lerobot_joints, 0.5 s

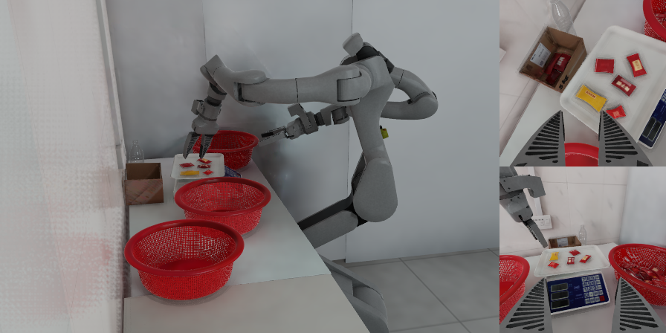R joints -144 4 8 -166 4 -24 8, 350 -246 222, 92 3 -38, 3 -100 -1, 119. L joints -15 11 81 -71 -121 73 53, 600 -62 204, 37 -10 -92, -68 -71 -20, 65. Camera 100 1841 868, 14 -93 -34, -99 -14 0
{"right_j1.pos": -144.4, "right_j2.pos": 3.9, "right_j3.pos": 7.9, "right_j4.pos": -165.7, "right_j5.pos": 4.3, "right_j6.pos": -23.5, "right_j7.pos": 7.8, "right_grip.pos": 99, "left_j1.pos": -15.0, "left_j2.pos": 10.5, "left_j3.pos": 80.6, "left_j4.pos": -70.8, "left_j5.pos": -121.0, "left_j6.pos": 72.9, "left_j7.pos": 53.0, "left_grip.pos": 54}

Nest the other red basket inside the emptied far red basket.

{"right_j1.pos": -144.4, "right_j2.pos": 3.9, "right_j3.pos": 7.9, "right_j4.pos": -165.7, "right_j5.pos": 4.3, "right_j6.pos": -23.5, "right_j7.pos": 7.8, "right_grip.pos": 99, "left_j1.pos": -20.5, "left_j2.pos": 23.3, "left_j3.pos": 89.4, "left_j4.pos": -84.5, "left_j5.pos": -138.2, "left_j6.pos": 67.5, "left_j7.pos": 61.8, "left_grip.pos": 55}
